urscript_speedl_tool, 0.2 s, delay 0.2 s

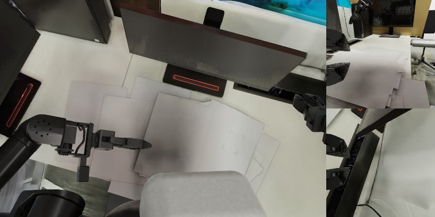R 434 959 247, -7 76 65, 100 0 10, 19. L -53 1015 98, 92 38 -8, -38 92 1, 22. Camera 1129, 0 98 21, 100 0 0

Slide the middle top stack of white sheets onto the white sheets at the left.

speedl(in_tool([0.000, 0.000, 0.000, 0.00, 0.00, 0.00]), a=5) # right
rq_move(200) # right
speedl(in_tool([0.037, 0.126, -0.046, -0.32, 0.24, 0.17]), a=5) # left
rq_move(200) # left
